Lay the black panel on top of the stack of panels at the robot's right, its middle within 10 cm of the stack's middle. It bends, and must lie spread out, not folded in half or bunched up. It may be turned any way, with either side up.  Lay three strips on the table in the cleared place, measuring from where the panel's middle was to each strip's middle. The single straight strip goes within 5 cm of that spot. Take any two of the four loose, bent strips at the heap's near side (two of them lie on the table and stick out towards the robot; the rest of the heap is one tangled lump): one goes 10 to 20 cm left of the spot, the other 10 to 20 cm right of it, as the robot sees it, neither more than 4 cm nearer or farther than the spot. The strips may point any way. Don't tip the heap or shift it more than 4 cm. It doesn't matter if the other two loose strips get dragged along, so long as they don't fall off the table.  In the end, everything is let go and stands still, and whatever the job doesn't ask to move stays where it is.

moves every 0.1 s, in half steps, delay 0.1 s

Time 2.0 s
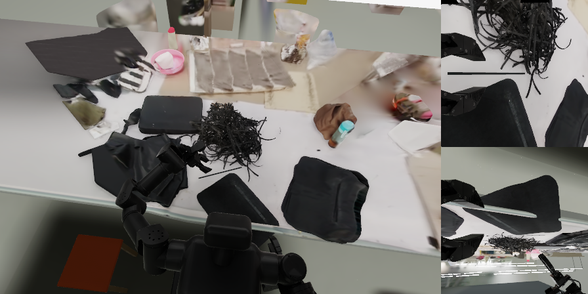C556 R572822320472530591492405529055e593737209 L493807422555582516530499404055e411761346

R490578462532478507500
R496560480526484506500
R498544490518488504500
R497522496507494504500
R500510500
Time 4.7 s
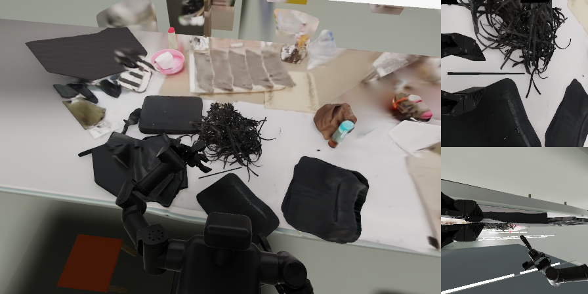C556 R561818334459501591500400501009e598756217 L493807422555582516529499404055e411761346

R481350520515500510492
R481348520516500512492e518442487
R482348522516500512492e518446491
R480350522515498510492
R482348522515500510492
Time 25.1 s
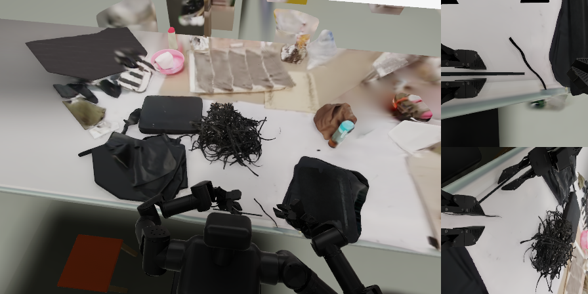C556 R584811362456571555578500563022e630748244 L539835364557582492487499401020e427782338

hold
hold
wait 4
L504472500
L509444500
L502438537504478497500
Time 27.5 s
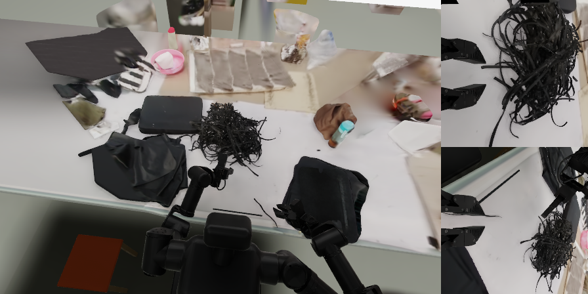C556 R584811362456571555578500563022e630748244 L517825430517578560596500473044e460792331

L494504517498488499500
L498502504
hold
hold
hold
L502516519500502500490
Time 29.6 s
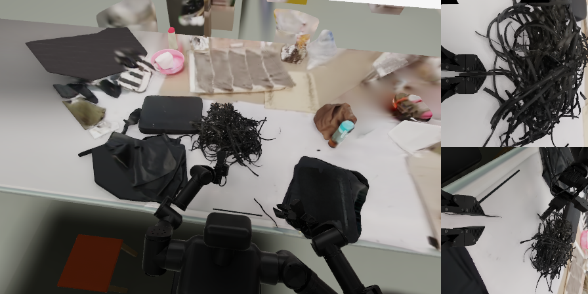C556 R584811362456571555578500563022e630748244 L515835438513579560598499480006e448786339

L480478423
L478474427
L484478443
L489484459
L495492478e477498497
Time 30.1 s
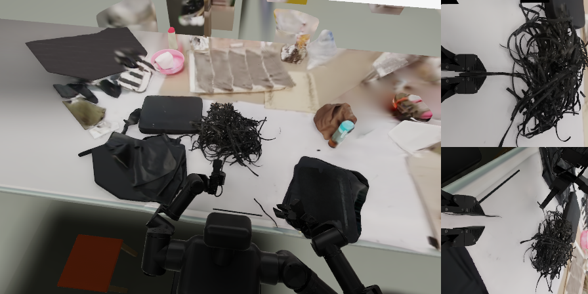C556 R584811362456571555578500563022e630748244 L510828421513578561598500480006e440793329

L500498491e483492507
hold
L504500497
hold
hold
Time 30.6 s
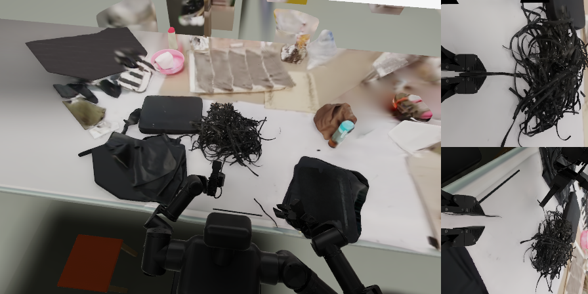C556 R584811362456571555578500563022e630748244 L509828420513578561598500480006e438793328

hold
hold
hold
hold
L489500472500510500495
L480500445500522500495
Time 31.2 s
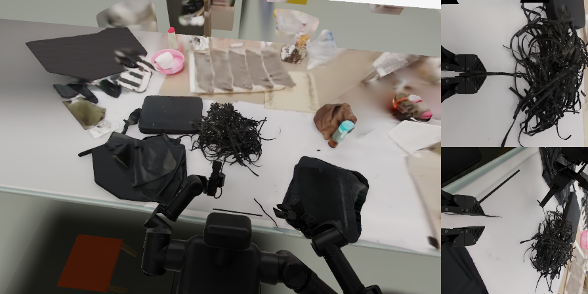C556 R584811362456571555578500563022e630748244 L509828419514578560598500478006e435792328

L464504411499534502495
L458500387499542502495
L453500378499546502495
L455500375500548500495
L450502375502548501495
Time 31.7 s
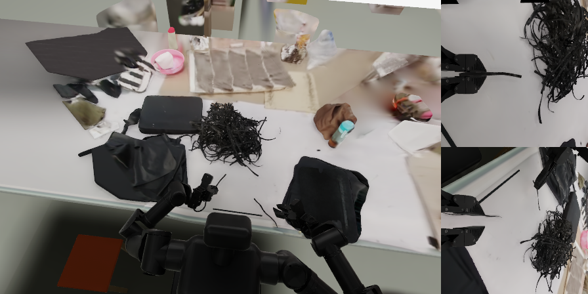C556 R584811362456571555578500563022e630748244 L500828394534579551584499445006e411786317

L453502374499546502495
L463518399499532502495e420428445
L473534424499518502495
L484542443496510500495
L489540463
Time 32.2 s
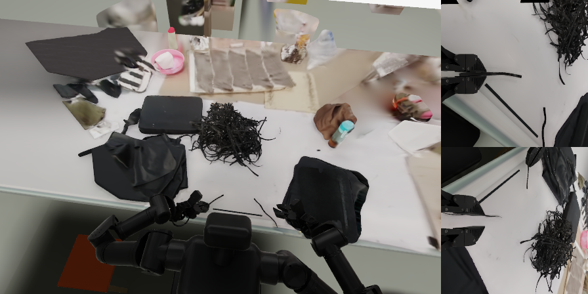C556 R584811362456571555578500563022e630748244 L491831370548578540564501423006e388769304

L495526479
L497514487
L498504499
L498504499
hold
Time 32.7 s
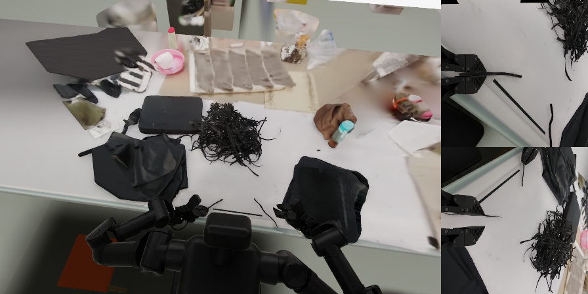C556 R584811362456571555578500563022e630748244 L490835366548579539563500422006e387767302

L501502498500500500516
L501500498500500500516
L500500500500500500514
L502498501500500500506
L498478499
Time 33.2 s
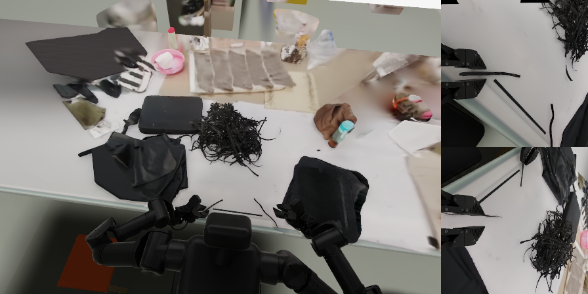C556 R584811362456571555578500563022e630748244 L490835366548579538563500422021e386766302

L496456498
L485432495
L477418484
L468422480
L464432473
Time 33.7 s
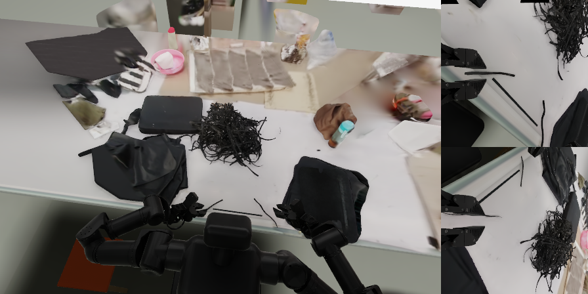C556 R584811362456571555578500563022e630748244 L486821364548579538564499423022e381756302

L471456472
L475462479e501534431
L484478492e504526460
L498490499
hold
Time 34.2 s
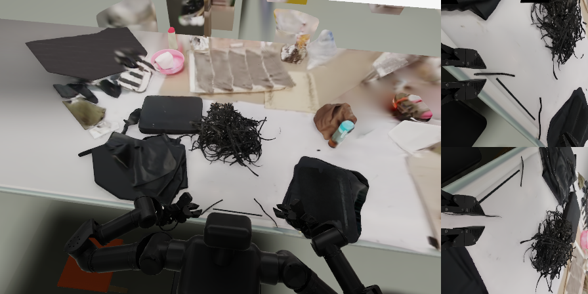C556 R584811362456571555578500563022e630748244 L481812359548579539563500423022e378750294

hold
hold
hold
hold
hold
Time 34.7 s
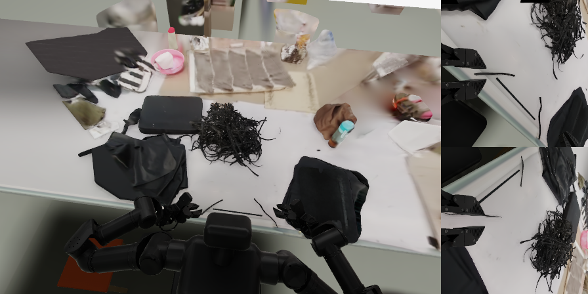C556 R584811362456571555578500563022e630748244 L481812359548579539563500422022e378750294

hold
hold
hold
hold
hold
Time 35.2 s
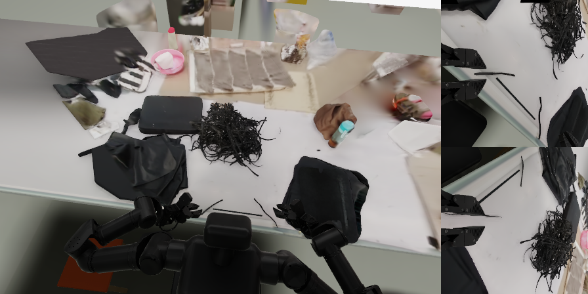C556 R584811362456571555578500563022e630748244 L481812359548579539563500422022e378750294

hold
hold
hold
hold
hold
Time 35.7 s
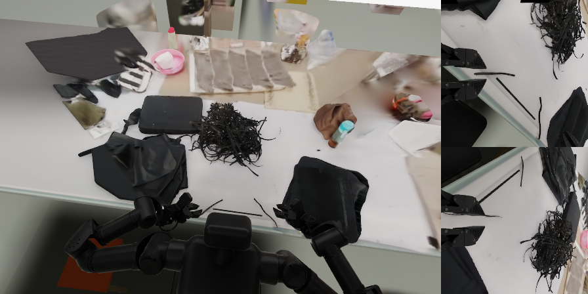C556 R584811362456571555578500563022e630748244 L481812359548579539563500422022e378750294

done
